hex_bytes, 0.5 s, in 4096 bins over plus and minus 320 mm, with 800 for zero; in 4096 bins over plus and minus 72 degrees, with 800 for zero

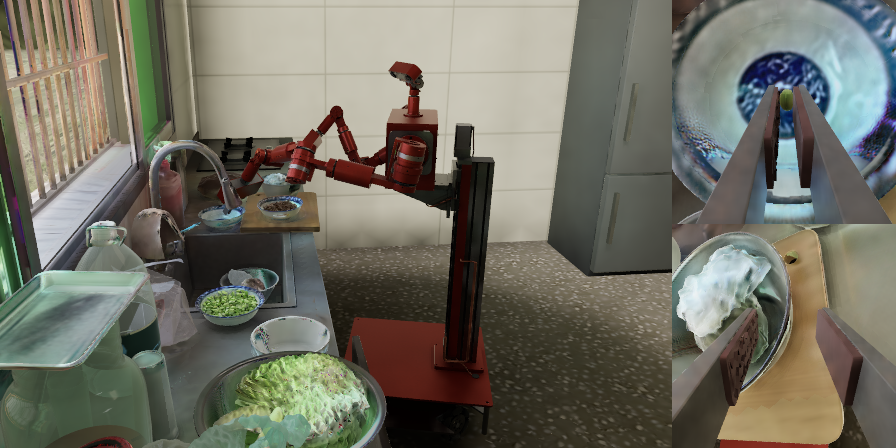R -185 641 2493, -62 73 -28, 4 39 92, 35. L -408 713 2101, -48 79 38, 62 0 79, 7. Base. Head 31 46. Camera 784, 0 34 94, 100 0 0

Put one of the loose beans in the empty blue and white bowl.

800800800800800800A2E7E180D87E7EF81680AED4800800800800800
